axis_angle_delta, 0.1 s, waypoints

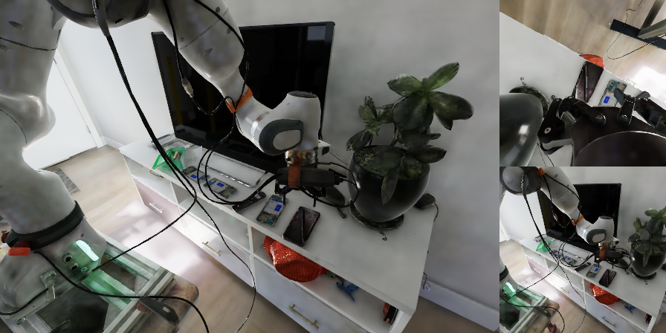R 436 -430 131, 0 0 -100, -30 96 0, 87. Camera -95 -589 631, 72 44 -54, 48 -87 -8

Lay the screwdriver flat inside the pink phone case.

position: 0.2 -0.2 -0.1; rotation: 0.63 -0.20 -0.75 0.2; gripper: 8.7
